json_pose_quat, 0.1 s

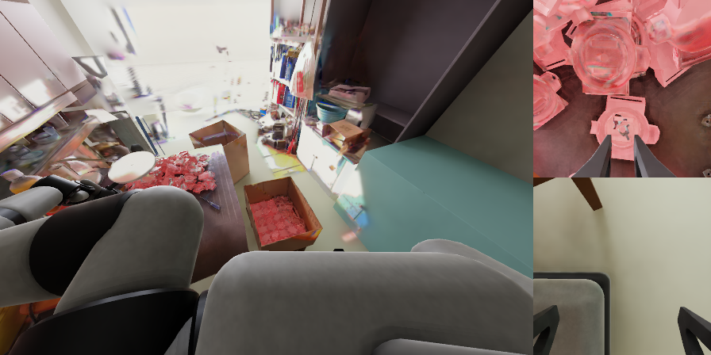R 240 -274 -282, 38 1 -93, 0 -100 -1, 89. L 408 611 41, 32 -16 -93, -46 -89 -1, 16. Base. Camera 65 62 563, 69 0 -72, 1 -100 1
{"right": {"position": [0.240, -0.274, -0.282], "rotation": [0.005, -0.981, 0.003, -0.192], "gripper": 0.089}, "left": {"position": [0.408, 0.611, 0.041], "rotation": [0.040, 0.954, -0.235, 0.180], "gripper": 0.016}, "base": [0.000, 0.000, 0.000]}

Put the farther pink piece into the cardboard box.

{"right": {"rotation": [0.004, -0.981, 0.004, -0.192]}, "left": {"position": [0.405, 0.614, 0.044], "rotation": [0.036, 0.954, -0.251, 0.161], "gripper": 0.054}}
